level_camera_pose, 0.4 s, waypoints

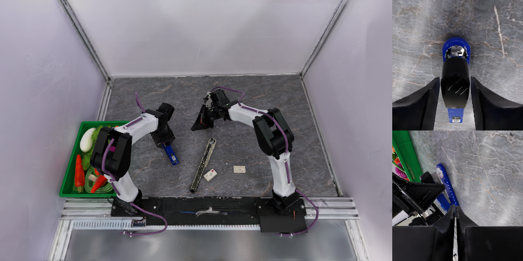R -39 894 523, -78 62 9, 62 78 -5, 0. L -177 928 457, -12 97 21, 88 0 48, 39. Camera 963, -3 87 49, 100 3 0
R490723381422562509562578495000 L456732364488597521588500548039

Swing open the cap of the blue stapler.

R490724380422562508562578495000 L456732364488597521588501548034
